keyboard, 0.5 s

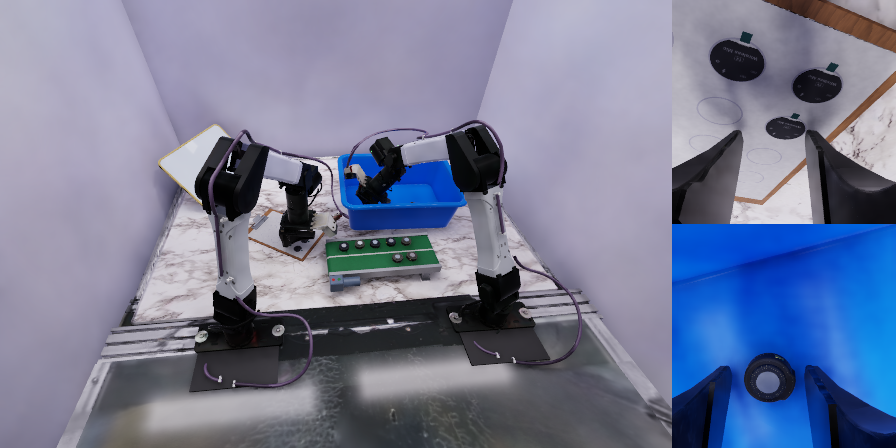R 107 684 802, -56 83 8, 18 3 98, 46. L -137 686 671, 0 100 2, -8 2 -100, 40. Camera 710, 0 68 73, 100 0 0

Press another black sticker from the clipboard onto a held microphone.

R> x1
